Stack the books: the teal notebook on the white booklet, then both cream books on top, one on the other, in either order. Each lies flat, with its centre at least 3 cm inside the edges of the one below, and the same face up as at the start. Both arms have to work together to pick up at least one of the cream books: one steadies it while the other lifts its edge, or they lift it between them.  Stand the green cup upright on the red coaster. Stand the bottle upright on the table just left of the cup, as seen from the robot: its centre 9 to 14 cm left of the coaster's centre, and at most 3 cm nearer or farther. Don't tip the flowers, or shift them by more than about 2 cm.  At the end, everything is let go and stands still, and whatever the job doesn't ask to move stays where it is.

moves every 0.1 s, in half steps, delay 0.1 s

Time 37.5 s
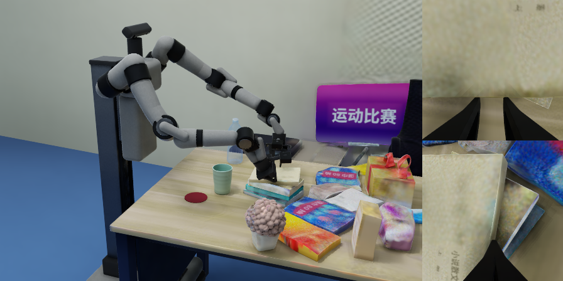C520 R561694659550581531497537407000e459635647 L568695695494594467402501521023e503616763

R497484476496500499500 L500482519500502500500
R492460475497498497514 L502456533497498503505
R488440483499494496507 L500430540491498505505
R472454484502488485518 L496432575480496508518
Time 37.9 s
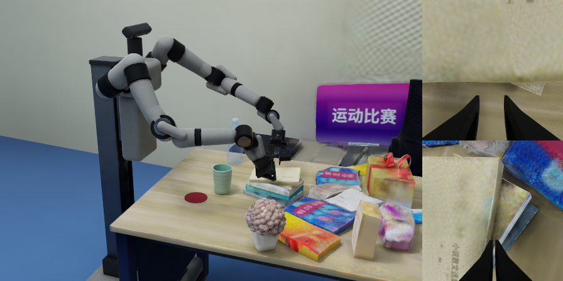C520 R560689657551580532500537407005e456635643 L567691699493594466402500522026e502614770

R452482481502482479512 L491450607472492511516
R428516483506476477530 L489472640471488513525
R412532485506474477523 L483482648469488516517
R405526485502472472537 L476482639469490514525
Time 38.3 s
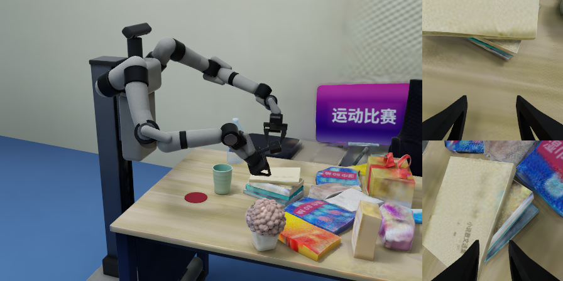C520 R552682654559568543519540410035e442636633 L566680720489584447401498517053e497608789

R402520488500472473526 L474476634469488509517
R398524494499472475534 L467480632471488509521
R398522496496474474522 L462482633471488509514
R402520501494476475516 L452490630470486505511
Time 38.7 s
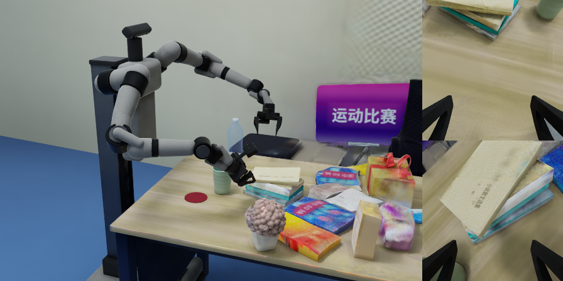C520 R534684653563553556545534417079e420636624 L560675747489569429401494510082e486604806

R403522511495476476507 L445496628471482503505
R409524524495476476500e424486492 L427510617473480500500
R413524529494478475500e434486497 L412518601472480498500
R416526545494478475500 L397536567474478498500
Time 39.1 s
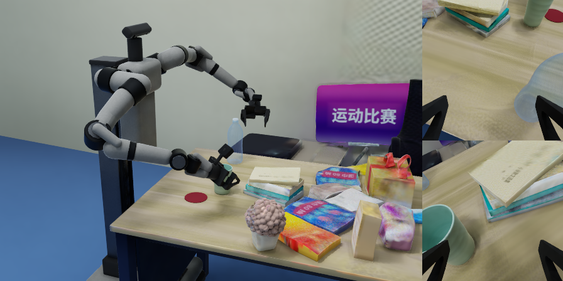C520 R517685654563542565564519425089e403632620 L548674770499552415400496499089e476599814

R418530553494478475500 L393542539477478493500
R436522551495482478500 L408538514481482491500
R450520547497486482500 L429532499486486494500
R473510529498492488500 L464512492492492494500
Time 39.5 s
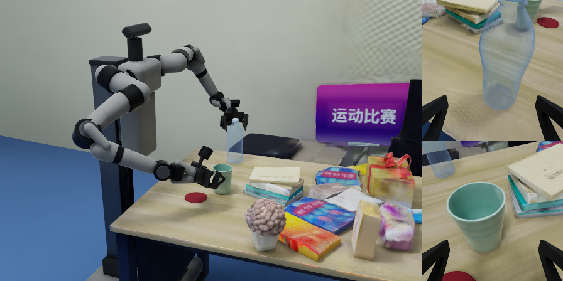C520 R503690664561533572575504435089e395632621 L528683778513539409401498485089e471598817

R490506514 L487502493495498497500
R499500504 L499494496
R501498504 L501494496
R501498504 L503496497
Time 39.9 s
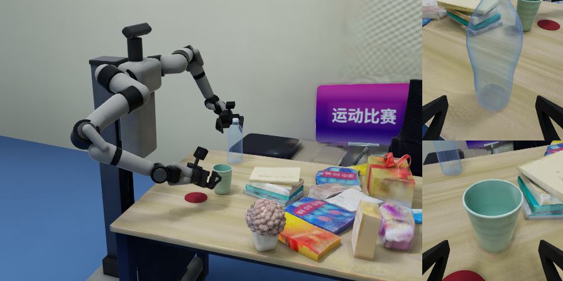C520 R501691666560532574577502436089e394633622 L525684778516537408401499483089e470599817

R501498504 L501496497
R501498504 L503494495
L503496497
hold
hold
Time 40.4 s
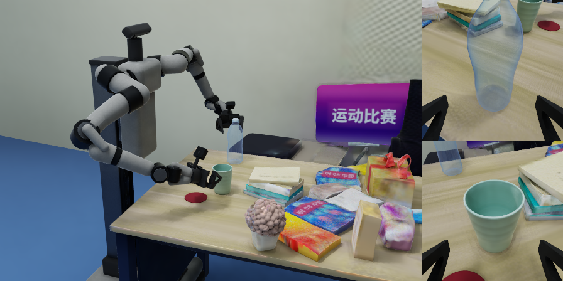C520 R501691666560532574577502437089e394633622 L525684778516536408402500483089e470599817

hold
hold
R505504509 L501502489
R511508515 L504508478
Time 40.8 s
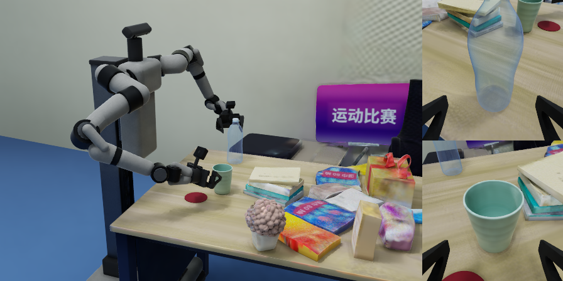C520 R501691666560532573577501437089e394633622 L525684778516536408401500483089e470600817

R527514533 L505518448
R539520544 L509524426
R544520549 L511522421
R543520545 L512522431
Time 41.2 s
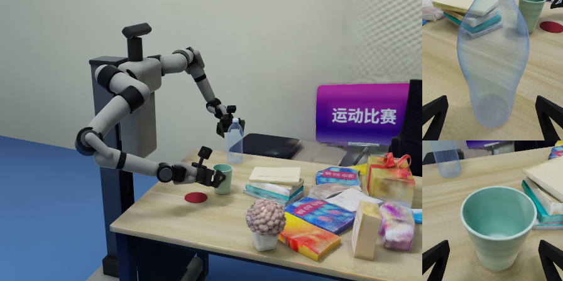C520 R506694674560532573577501436089e396642627 L526687768516536408402499483089e471602817

R537514537 L510518445
R530510530 L507514454
R519508513500500500495 L504508474501500497495
R508504504500498500495 L503502489502500499495
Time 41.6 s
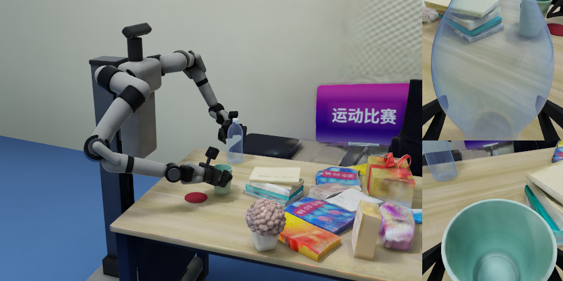C520 R512697682561531573577501436089e400649632 L527691758516535408402499483088e472606816

R501504497498498501490 L501502497502500499490
R500502500499498503490 L500502500500500500490
R498502501501498502490 L497502499500500500490
R498502501501498502490 L499500498500500500490
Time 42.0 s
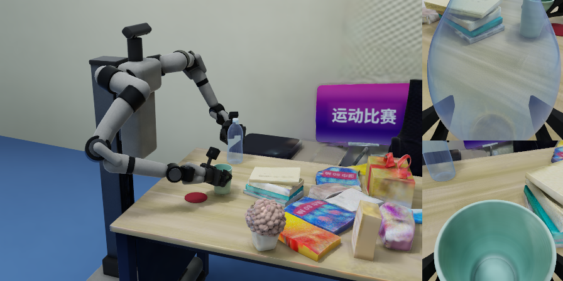C520 R513697681561531573577500436076e400650632 L528691757516536408402500483074e473606816

R499492503501498502490 L500492500500500500490
R500482500501500502495 L500482500500500500490
R500470500500500500495 L500468500500500500490
R502460499499500498495 L504462505502500499490
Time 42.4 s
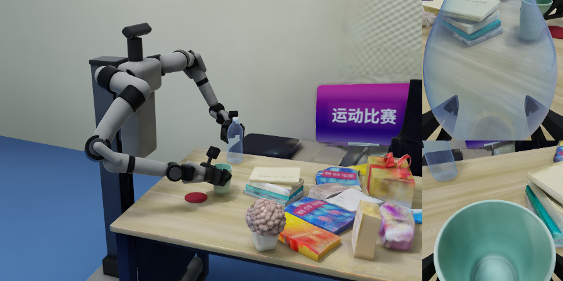C520 R512696682559532574578502437075e400649632 L527689756515535408401500483067e472605816

R503474495500502500505 L506474505502498499495
R505488490 L503488503502498499495
R504498492 L499500503501498502495
R505496494 L501500504500500500505
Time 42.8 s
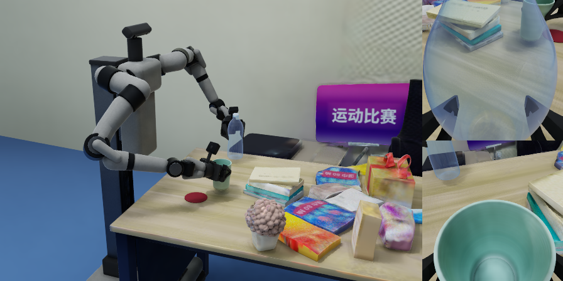C520 R512692683559532574578502438075e400647630 L528685756516536408401500483066e472600816

R505496494 L501500504
R505496494
R503496495
R501496497
hold
